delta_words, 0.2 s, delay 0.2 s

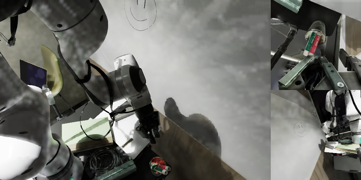R 78 610 349, 36 81 -47, 56 21 80, 36. Camera 757, 0 70 72, 100 0 0

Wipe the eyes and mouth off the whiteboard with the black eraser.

R left 30 up 10 away 56 tipaway 7 ccw 14 tipleft 16 open 5
